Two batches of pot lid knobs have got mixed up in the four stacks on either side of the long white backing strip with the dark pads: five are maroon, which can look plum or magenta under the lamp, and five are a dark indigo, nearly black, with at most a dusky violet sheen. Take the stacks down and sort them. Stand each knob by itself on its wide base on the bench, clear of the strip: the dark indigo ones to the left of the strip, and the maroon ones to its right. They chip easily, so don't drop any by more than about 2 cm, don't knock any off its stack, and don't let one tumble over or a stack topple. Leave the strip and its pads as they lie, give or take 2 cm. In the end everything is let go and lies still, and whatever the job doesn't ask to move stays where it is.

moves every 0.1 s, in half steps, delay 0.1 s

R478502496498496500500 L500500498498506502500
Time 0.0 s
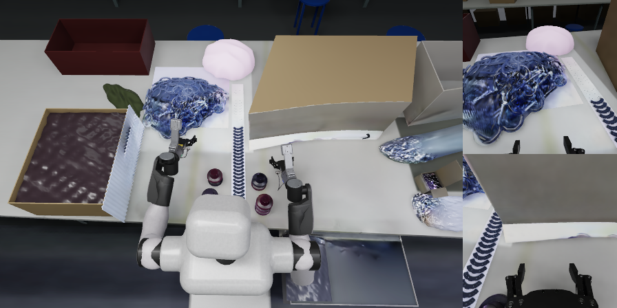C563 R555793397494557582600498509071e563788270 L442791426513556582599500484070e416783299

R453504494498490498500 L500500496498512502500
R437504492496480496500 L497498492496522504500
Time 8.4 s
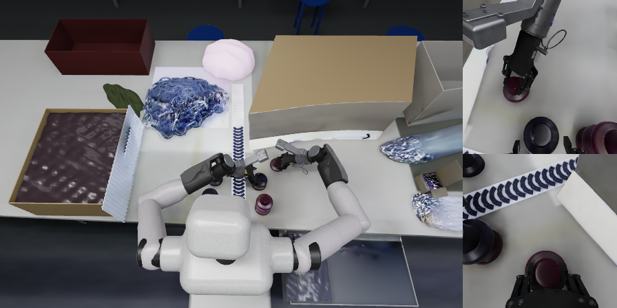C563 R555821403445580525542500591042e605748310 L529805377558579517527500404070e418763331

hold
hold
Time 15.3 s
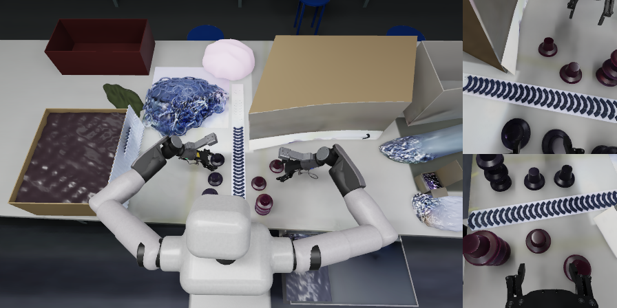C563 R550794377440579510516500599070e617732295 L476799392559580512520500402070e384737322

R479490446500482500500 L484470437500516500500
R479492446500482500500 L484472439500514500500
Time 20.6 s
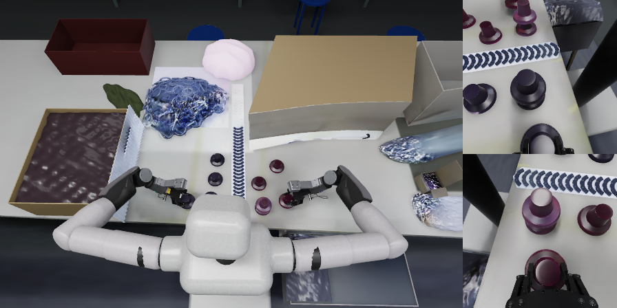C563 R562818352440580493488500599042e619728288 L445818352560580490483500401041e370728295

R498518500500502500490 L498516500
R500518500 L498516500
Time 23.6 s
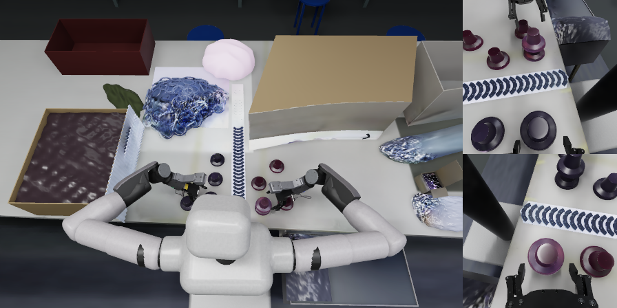C563 R540806347440579490483500599070e619728289 L466807353560580492487499401070e372732302

R486492499 L516488502
R486492499 L514488503
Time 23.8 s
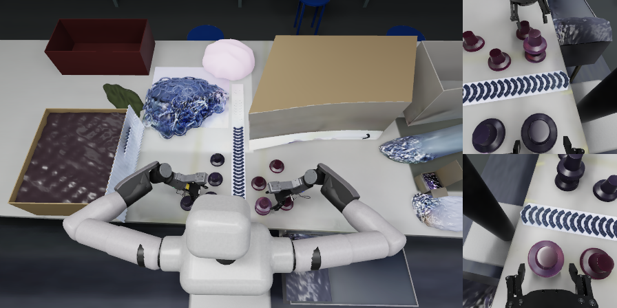C563 R539806347440580490483500599070e619728289 L468806353560580492487499401070e372732303

R490494501 L508490503
R496496500 L504492504
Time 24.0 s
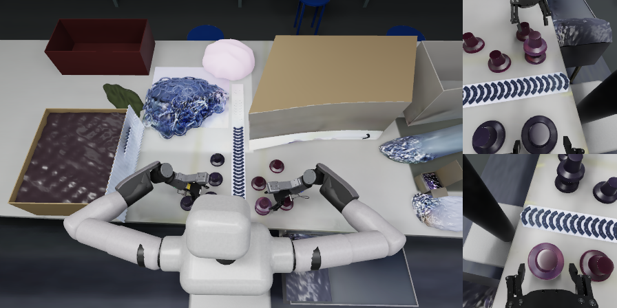C563 R538805347440580490483500599070e619728289 L469805353560580492487500401070e373732303

L502496504
L502496504
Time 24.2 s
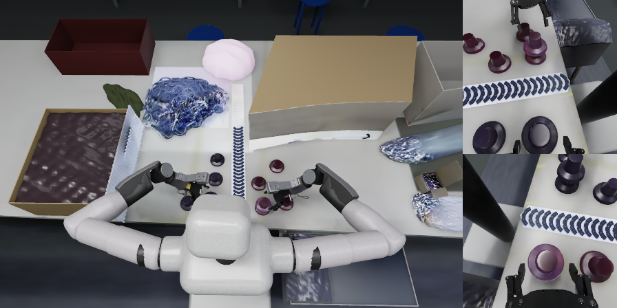C563 R537805347440579490483500599070e619728290 L469805354560580492487500401070e373732303

L502496502
hold
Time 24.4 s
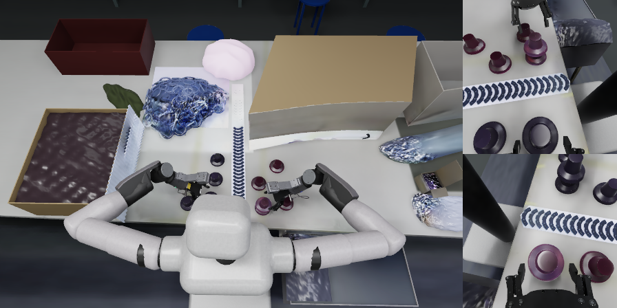C563 R537805347440579490483500599070e619728290 L469805354560580492487500401070e373732303

hold
hold
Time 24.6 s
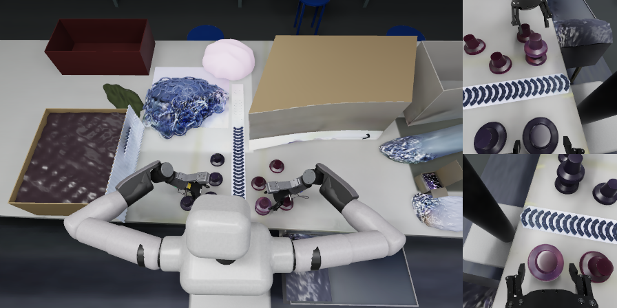C563 R537805347440579490483500599070e619728290 L469805354560580492487500401070e373732303

hold
R488518499 L512520499
R476536496 L526538498
R473544491498498500491 L525548492498500500491
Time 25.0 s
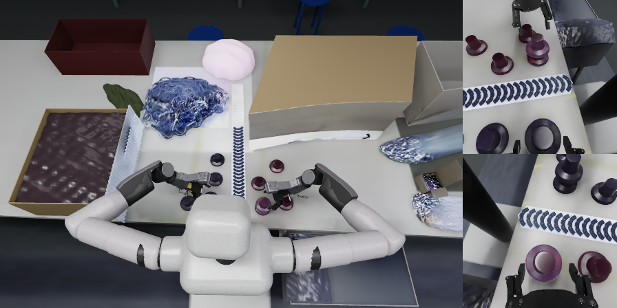C563 R535808348440580491484499599070e619730291 L472807355560580493487501401070e374734305

R481542492498498500491 L517544490498500500491
R491528495498498500480 L507530493498500500479
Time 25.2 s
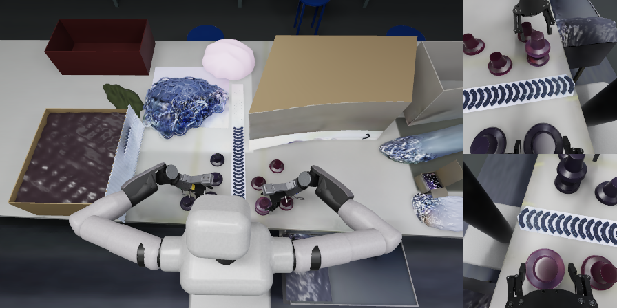C563 R533812347440580491483499599063e618732292 L473811354560580494488501401062e375735306

R495516494498498500484 L501518494498500500484
R498506498498500500471 L498510496498500500470
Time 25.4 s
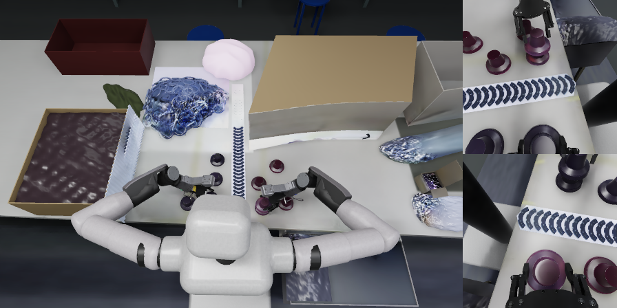C563 R533813347440580490483499598049e618733293 L474813354560579493488501401048e375736307

R498504498498500500478 L497508494498502500478
R509490507500502500487 L492490503498500500487
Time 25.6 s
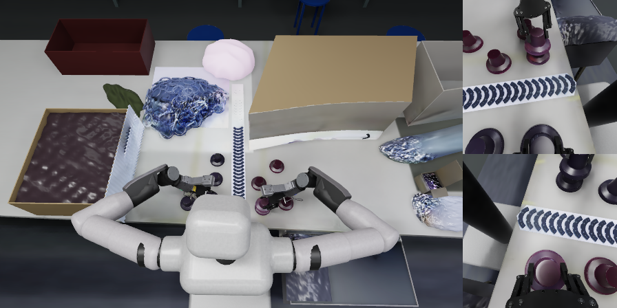C563 R533813347440580490483500599041e618733293 L474813354560579493488501401040e375736307

R519474514500504500487 L487472509498498502487
R535470531500508500487 L478468524500494502487
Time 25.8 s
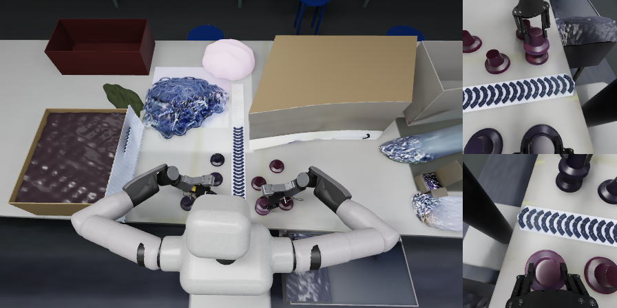C563 R534811348440579490484500599041e618732292 L472811355560580492488499401040e375735306

R544476542500510500490 L473474531502492500490
R549486548502512498490 L467486535500492500490
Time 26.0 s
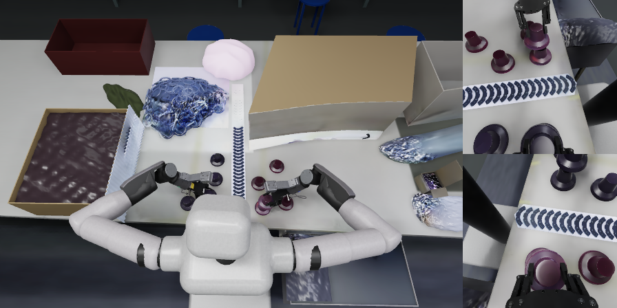C563 R538809351440579492487501599041e618731292 L470808357560580494491500400040e374734306

R551490547502512498490 L463490538500492500490
R551492545500512500490 L466496539500492500490
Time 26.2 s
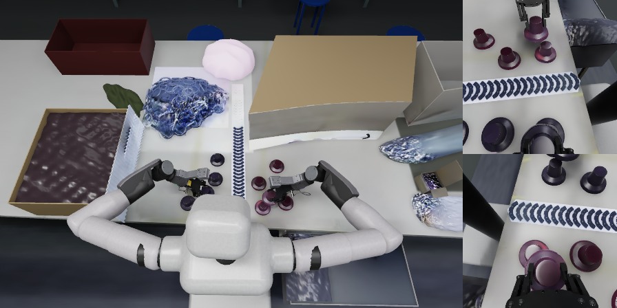C563 R543808356440580495492500600041e618730292 L467807361560580496493500400040e374733305

R551496547500512500490 L465502537500490500490
R549500548502512500490 L465508537500490500490
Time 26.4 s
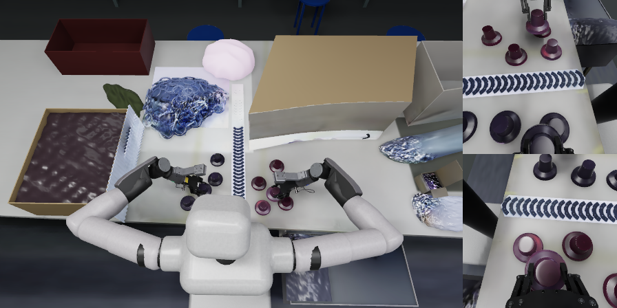C563 R549807361440580497496501600041e618730292 L464807365560580498497500400040e374733305

R547502546502512500490 L465512535500492500490
R546506544500512500490 L465516533500492500490
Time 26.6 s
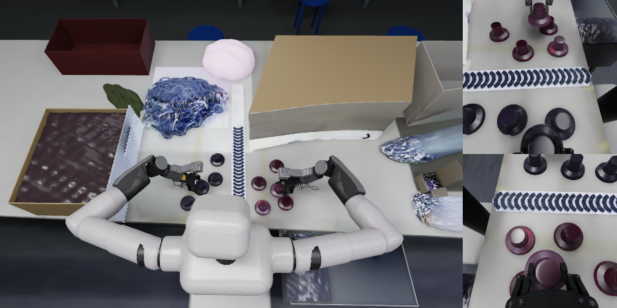C563 R553807365440580500500500600041e618730293 L460808368560580500500500400040e374733305

R547510546500512502490 L469520533500492500490
R547516546500512502490 L471526531500492500490
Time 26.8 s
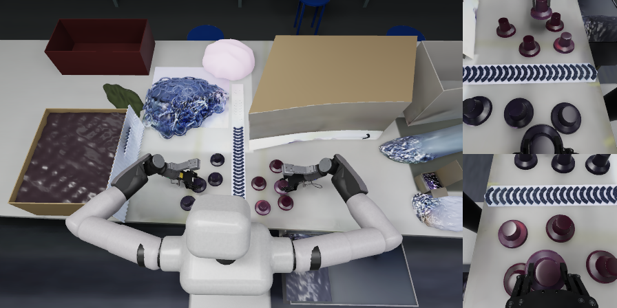C563 R558808370440580503505500600041e618731294 L457810372560580502503500400040e374733305

R546520544500512500490 L472530527498492500490
R525512526500508500490 L483522514
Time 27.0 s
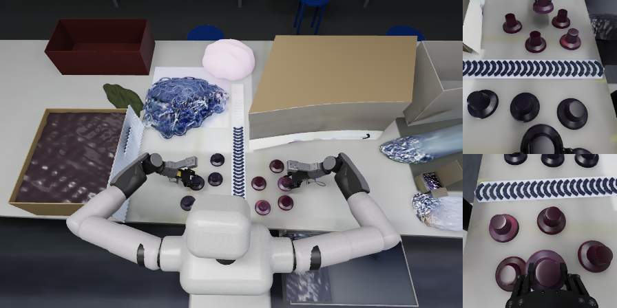C563 R563810374440580506509500600041e617732295 L454812375560580504506501400040e374734306

R518518520500506500490 L487522509498496500490
R520524522500506500490 L489524511500496500490
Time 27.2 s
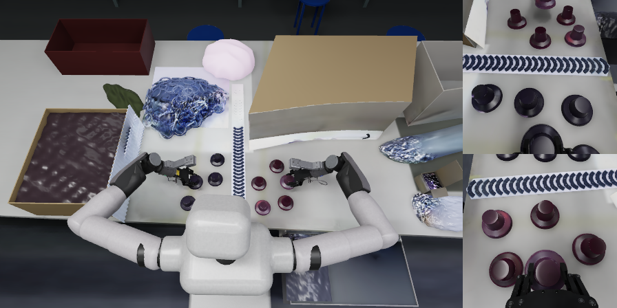C563 R565811376440580507511500599041e617733296 L454813377560580504507500400040e375735306

R522526520500508500490 L485528511500494500490
R511518511 L490518503
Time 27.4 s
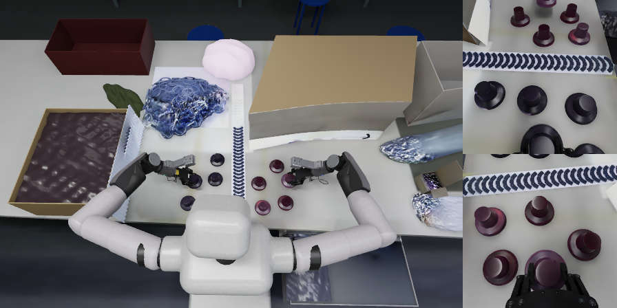C563 R567814378440580509514499599041e616734297 L452815378560580506509501400040e375735306

R506518503 L492518501
R502522502500502500490 L494518503498498500490
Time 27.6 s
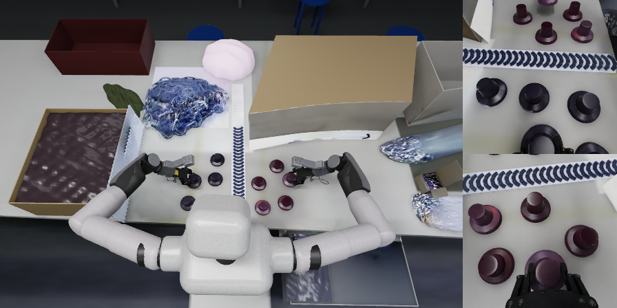C563 R568815379440580510515499599041e616735298 L451816379560580507510501400040e375736307

R504524502498504500490 L494518501
R502520500 L494516501
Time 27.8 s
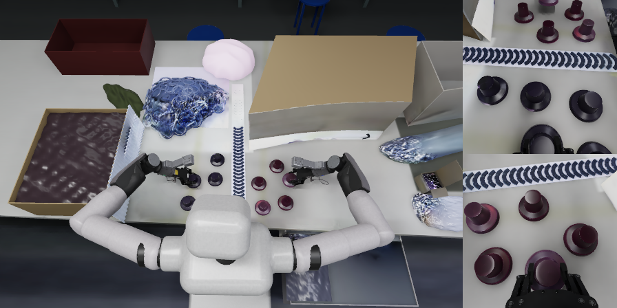C563 R569817380441580510517500599041e615735298 L451818379560580507510501401040e375736307

R502518502500502500490 L494516501498498500490
R502518502 L496516498
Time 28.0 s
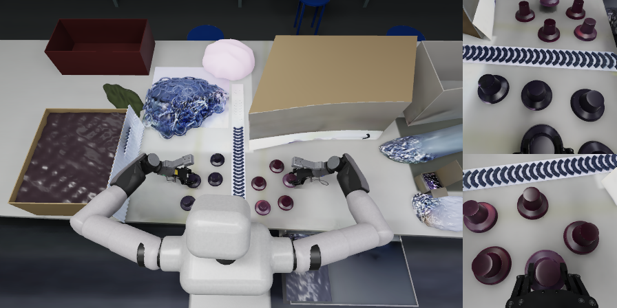C563 R569818380441580511518499598041e615736298 L450819380560580507511501401040e376736307

R502518500498502500490 L496516498
R502514500e499496506 L496512498500498500490
